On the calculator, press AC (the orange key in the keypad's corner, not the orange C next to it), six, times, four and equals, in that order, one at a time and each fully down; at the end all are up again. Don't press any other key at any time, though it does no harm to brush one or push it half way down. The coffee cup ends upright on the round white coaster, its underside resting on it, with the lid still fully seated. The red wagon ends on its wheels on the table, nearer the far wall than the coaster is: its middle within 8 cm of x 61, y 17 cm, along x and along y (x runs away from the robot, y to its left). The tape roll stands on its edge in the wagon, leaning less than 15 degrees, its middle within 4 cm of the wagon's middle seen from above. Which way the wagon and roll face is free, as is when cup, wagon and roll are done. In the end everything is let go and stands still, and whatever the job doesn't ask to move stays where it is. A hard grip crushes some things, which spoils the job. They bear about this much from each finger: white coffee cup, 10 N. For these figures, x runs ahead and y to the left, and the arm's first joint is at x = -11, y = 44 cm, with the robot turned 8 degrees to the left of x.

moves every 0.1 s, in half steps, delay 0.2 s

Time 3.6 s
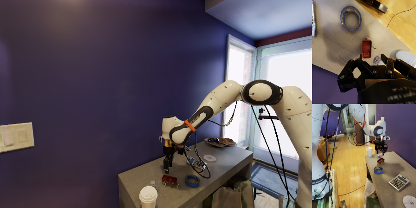C508 R520637438501600500463500407073e613512390

R492516521
R492516521
R491512519
R492506518
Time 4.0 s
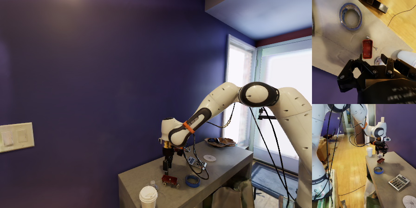C508 R520640439501600499463500407073e611514392

R492502518
R492498518
R494498517
R494498517
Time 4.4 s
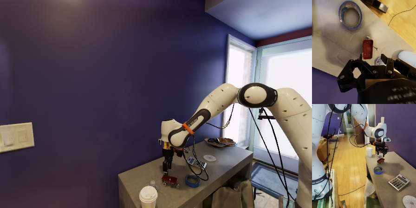C508 R519642439501600499463499407073e610515393

R495498515
R496500509
R498500504
hold
